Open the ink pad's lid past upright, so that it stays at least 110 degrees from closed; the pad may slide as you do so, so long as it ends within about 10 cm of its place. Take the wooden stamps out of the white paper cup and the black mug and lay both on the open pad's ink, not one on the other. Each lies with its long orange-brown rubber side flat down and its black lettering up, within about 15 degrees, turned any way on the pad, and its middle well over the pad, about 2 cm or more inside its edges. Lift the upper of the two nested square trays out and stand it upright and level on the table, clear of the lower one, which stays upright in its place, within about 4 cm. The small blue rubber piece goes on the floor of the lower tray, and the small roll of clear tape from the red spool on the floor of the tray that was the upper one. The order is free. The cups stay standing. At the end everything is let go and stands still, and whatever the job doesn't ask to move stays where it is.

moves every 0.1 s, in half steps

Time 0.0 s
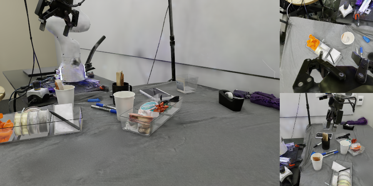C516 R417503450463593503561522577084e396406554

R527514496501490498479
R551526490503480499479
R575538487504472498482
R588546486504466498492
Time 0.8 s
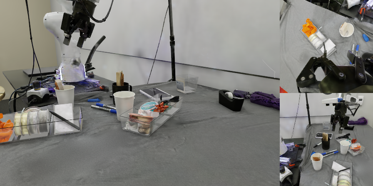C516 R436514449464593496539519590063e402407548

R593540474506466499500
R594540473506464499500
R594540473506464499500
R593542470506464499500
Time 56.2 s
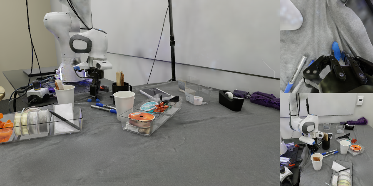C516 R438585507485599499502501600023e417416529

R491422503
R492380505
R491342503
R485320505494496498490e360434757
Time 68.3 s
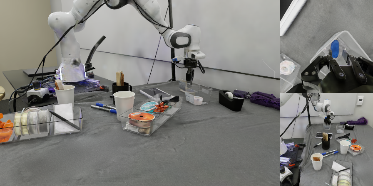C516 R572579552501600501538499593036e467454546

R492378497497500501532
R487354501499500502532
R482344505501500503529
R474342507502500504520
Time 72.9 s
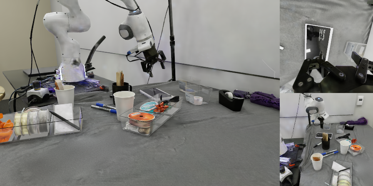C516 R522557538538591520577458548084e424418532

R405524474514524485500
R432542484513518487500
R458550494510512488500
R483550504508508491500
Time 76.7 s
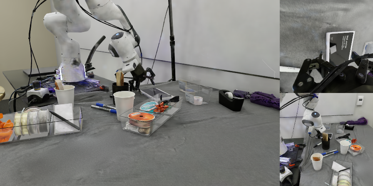C516 R510580535545587521579450536084e425441503

R502520501
R502516501
R503514499
R503512499
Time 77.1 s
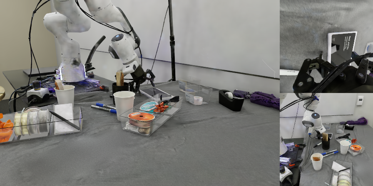C516 R510583536545587521579450536084e426443501

R503510499
R503512499
R502514501
R500518500
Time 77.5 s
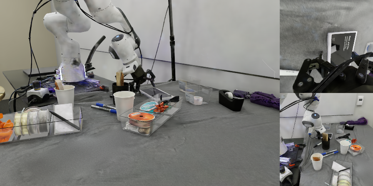C516 R510583535546587521579450536084e426444501

R500500500500500500500
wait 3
R508500503
R515502507
R520502510500498500500
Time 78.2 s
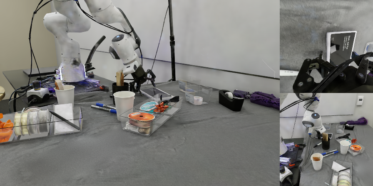C516 R512583536546586521578449536084e427444501

R523502512
R521500511
R521496509
R517492506
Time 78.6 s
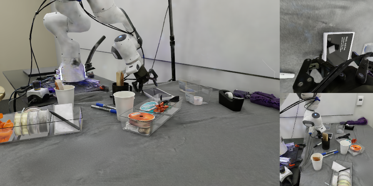C516 R515582538546586521577449538084e429444502

R516486505
R515476507
R515468507
R515460510
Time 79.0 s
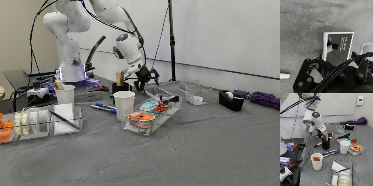C516 R517581538547586521577449537084e430444504

R514452511
R514448511
R511446512
R506456509
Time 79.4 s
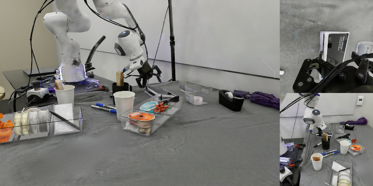C516 R520576539547586521577448537084e430440507

R500468507
R494478506
R491484506501498506500
R491486506501498506500
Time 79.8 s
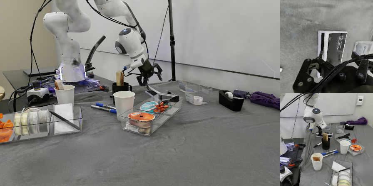C516 R521575539547586521577449537084e430437509

R491488506
R492488505
R493490503
R494494501
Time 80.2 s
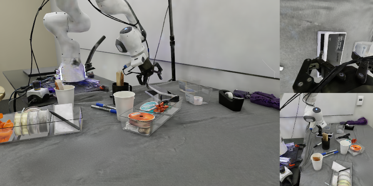C516 R521573540545587521578450538084e430435511

R494498501
R494502501
R494504501
R496504502
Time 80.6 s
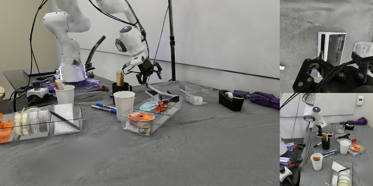C516 R520573540545587521578450538084e430434512

hold
hold
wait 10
R509514501501504498500
R515524503501508498500
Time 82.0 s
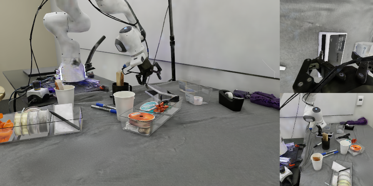C516 R519573540545587521579450537084e430434512

R521536504501510498500
R527544506501512498500
R527538503500508500500
R523530501
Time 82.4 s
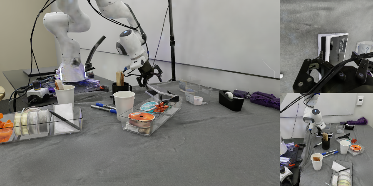C516 R521577541546586520580450533084e433439509

R519518496
R516510494
R516500494
R519492496
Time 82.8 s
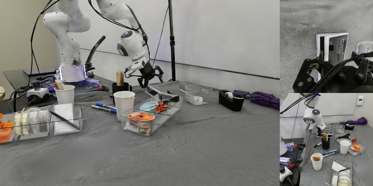C516 R523578541547586520580449533084e434441509

R521482501
R521472501
R524458504
R526446507
